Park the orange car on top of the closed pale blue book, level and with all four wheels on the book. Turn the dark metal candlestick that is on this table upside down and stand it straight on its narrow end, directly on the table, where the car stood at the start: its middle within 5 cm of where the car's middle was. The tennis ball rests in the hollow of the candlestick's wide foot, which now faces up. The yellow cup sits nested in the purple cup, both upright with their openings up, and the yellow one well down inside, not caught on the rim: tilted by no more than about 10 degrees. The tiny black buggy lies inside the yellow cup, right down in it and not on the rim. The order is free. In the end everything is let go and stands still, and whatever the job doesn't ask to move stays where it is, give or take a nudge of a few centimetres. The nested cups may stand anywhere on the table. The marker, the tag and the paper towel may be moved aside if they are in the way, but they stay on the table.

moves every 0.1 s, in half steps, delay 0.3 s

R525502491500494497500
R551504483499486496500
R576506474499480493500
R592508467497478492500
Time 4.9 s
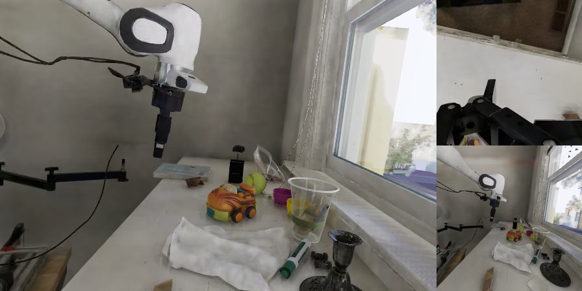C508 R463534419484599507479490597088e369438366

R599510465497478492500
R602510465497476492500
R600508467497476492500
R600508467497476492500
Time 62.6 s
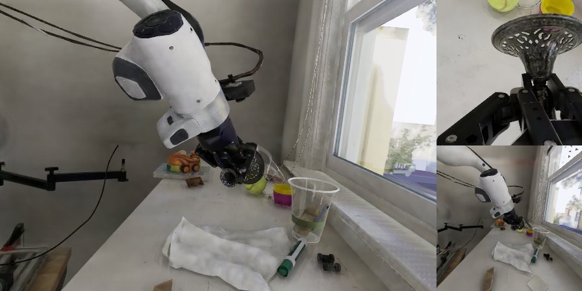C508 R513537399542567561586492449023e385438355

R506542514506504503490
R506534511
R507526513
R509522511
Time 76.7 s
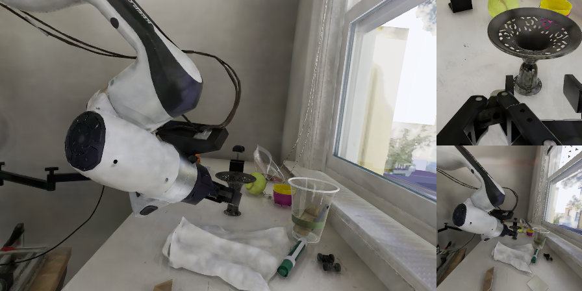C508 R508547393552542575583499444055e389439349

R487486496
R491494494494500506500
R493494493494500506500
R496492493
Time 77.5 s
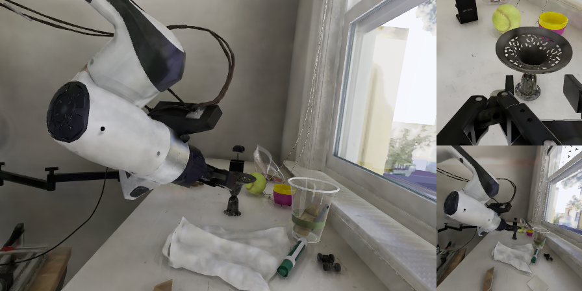C508 R505539391552542575583499444055e378441342

hold
hold
hold
hold
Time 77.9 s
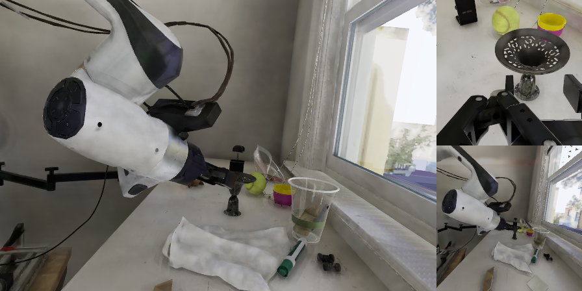C508 R505538391552541575582499443055e377442342

R500474500
R500448500
R504422504499500501500
R509406508497500500500
R520422528486498506500
R530446549473496513500
R537482568465494519508
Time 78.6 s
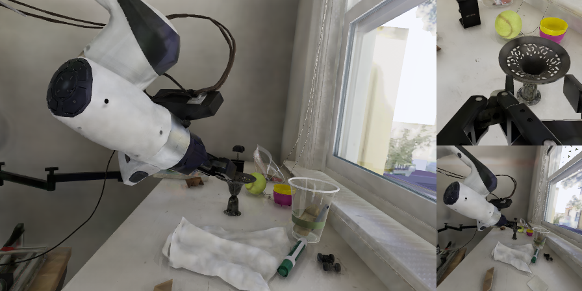C508 R504533392550543575583500444055e373442342

R544510577459492524508
R550536577456490527510
R557552573455492529500
R560560570454492527506
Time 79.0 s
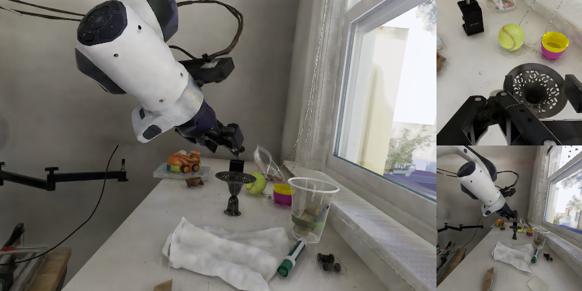C508 R507522399547554570584496447060e370442345

R561562569456492527500
R561560572456492527507
R558558572458492529500
R556558575459490530507
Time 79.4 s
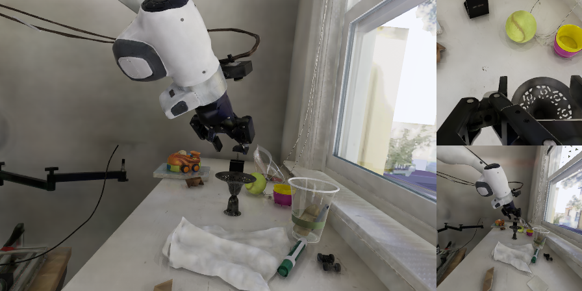C508 R512525410536573557587494452068e379438356

R554558573458490531500
R554560573458490531507
R554560573458490531500
R551558570459492530507
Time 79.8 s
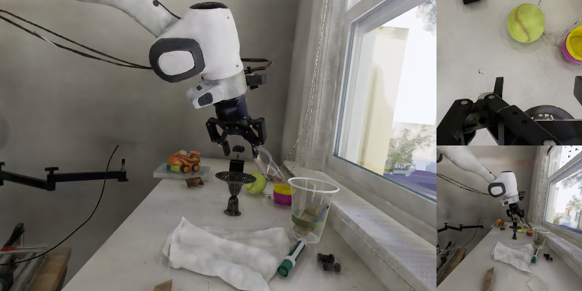C508 R519531423525589538590493457077e393438368

R549556565463492529500
R541552558469492526500
R530542541478494520500
R521538535480496517500
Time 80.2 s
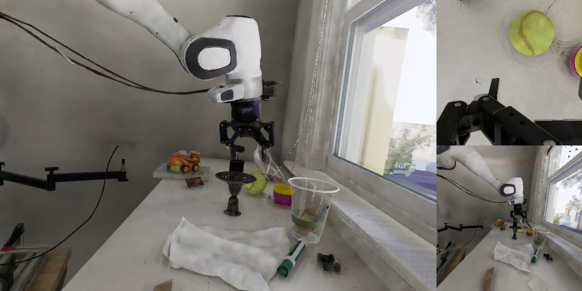C508 R524535431515596522592494462083e404440377

R514536531483496517500
R510534530483494517500
R507532530485494516500
R506534528486494514500
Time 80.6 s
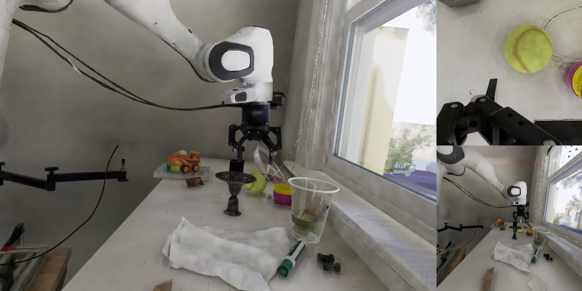C508 R529538437509599510593496464084e415445385

R506534528487496516500
R504536527487496516500
R503534525487496516500
R499534521490496513500
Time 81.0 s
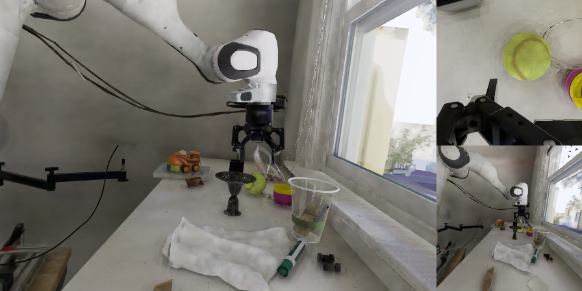C508 R531539440506600505594497465084e419447388

R497532517492496511500
R493530513494496511500
R490526510494496511500
R489526509496496510500
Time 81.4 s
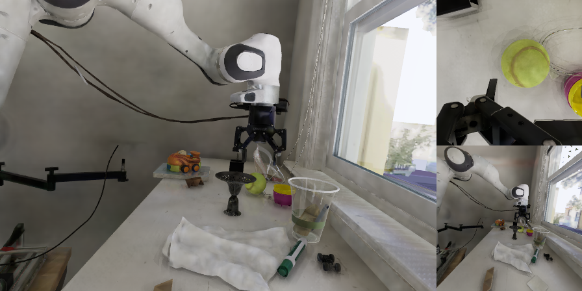C508 R532540442504600502594497465084e422450390

R489526509496496510500
R492524509497496509500
R494518509497496506500
R499510507
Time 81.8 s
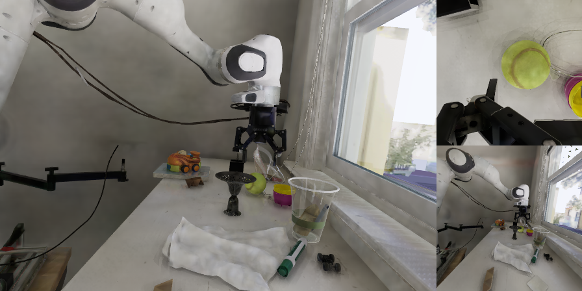C508 R532541442502600501594498466084e423450391

R500502503
R501496499
R499494496
R499496496
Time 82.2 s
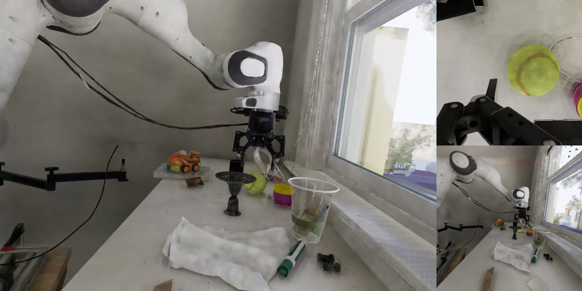C508 R531544443499600499594500467084e424452393

R496498499
R494498500
R493498501
R493498501
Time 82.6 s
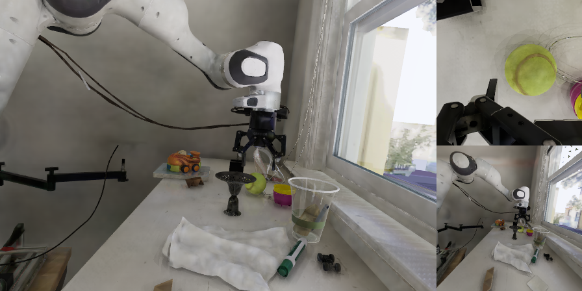C508 R532544443499600499594500467084e425452393

R494498500
R494498500
R496498499
R496500499
R496500499
R496502499
R496502499
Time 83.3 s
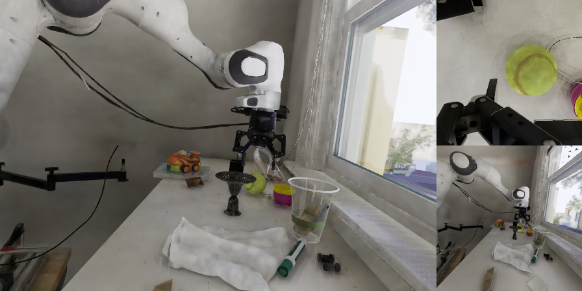C508 R531544443499600499595500467084e425452393

hold
hold
hold
hold
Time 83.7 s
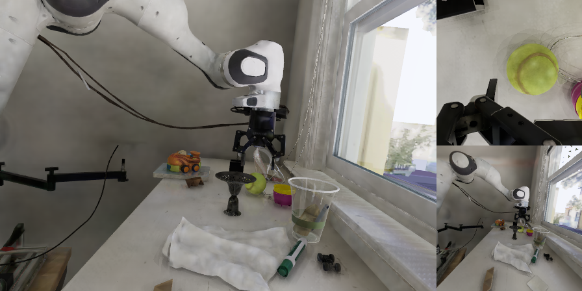C508 R531544443499600499594501467084e424452393

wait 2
R503522506
R503542508
R504562507
R507574507
R510560507
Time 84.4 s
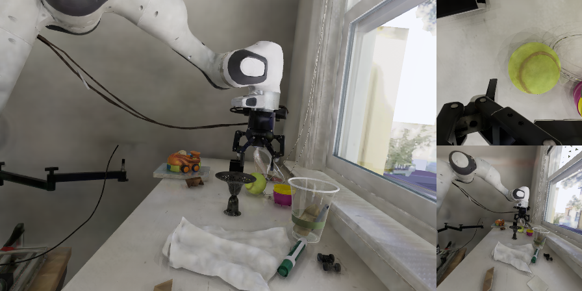C508 R530545443498600499595501467084e424452393

R511540506
R513520507
R513508507
R513504507
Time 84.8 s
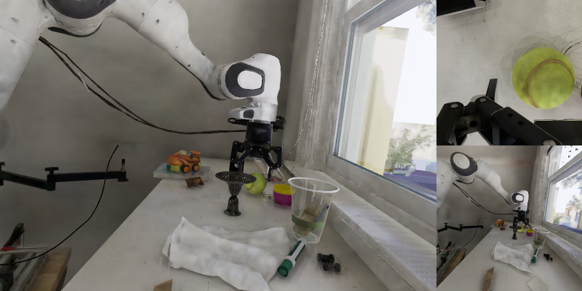C508 R529553443498600499594501467084e425453394

R511504508
R510504507501500499460
R509506506501500499460
R507506504500500500460
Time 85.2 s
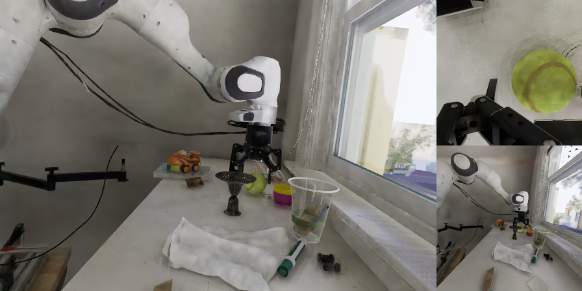C508 R530554443499600499594501467084e425453394

R506504503500500500460
R506500503500500500460
R503496503500500500460
R503496503500500500460
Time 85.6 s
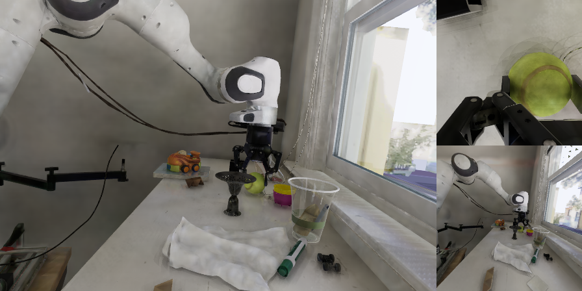C508 R530554443499600500594501467061e426453394

R503496503
R503496503
R503496503
R503496503
R501484501
R501470501
R497448494
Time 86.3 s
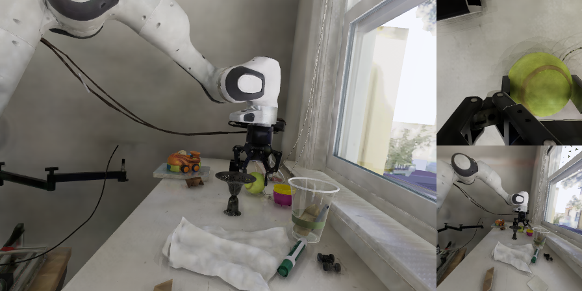C508 R530554443499600500594500467061e426453394

R490428487
R479420468
R469416446
R470438448
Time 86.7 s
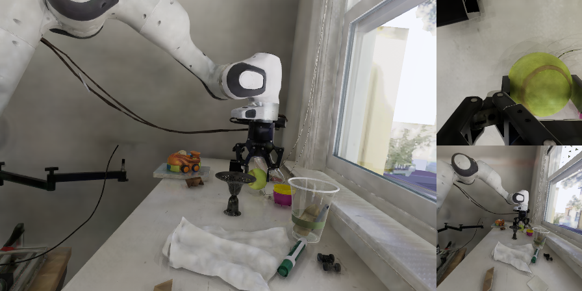C508 R532550444500600500595500467061e425453394

R474460455
R477484466
R479498473
R479504476
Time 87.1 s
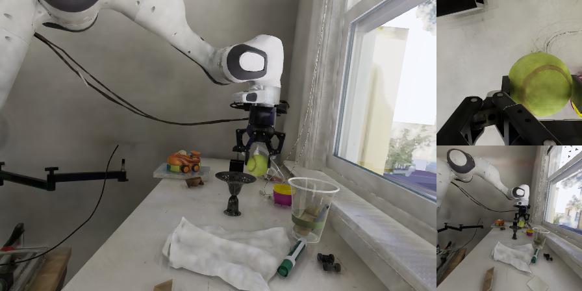C508 R531540442500600501594500467061e423450392

R481502476
R484496479
R490492482
R493492487
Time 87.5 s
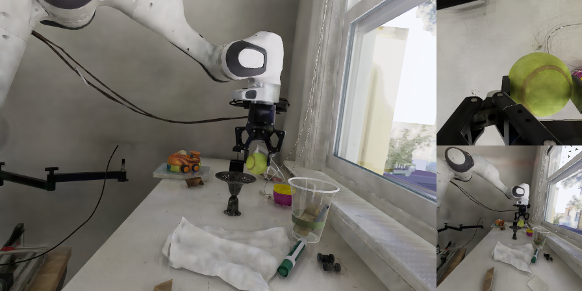C508 R529539440499600501594501467061e421449390

R497494492
R500500497
hold
R503504503
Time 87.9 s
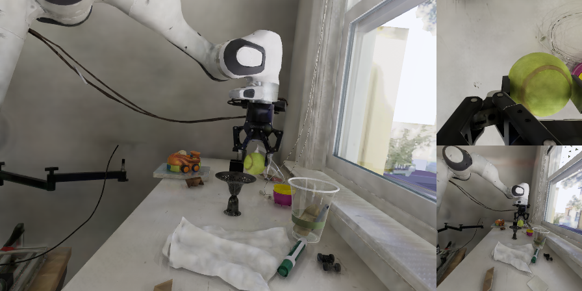C508 R528538438499600500594501467061e420448389

R504504504
R504502504
R504502504
R504502504
R504502504
R504502504
R504502504
R500478492
R494452480
R484440459500492500490
R473432437501484501490
R463444418501472501490
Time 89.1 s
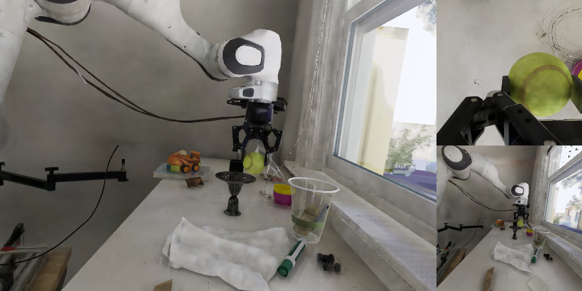C508 R528538437499600499595501467061e419448389

R454460407501466501490
R447480403501460501490
R440492404501456501490
R440500407501454501490
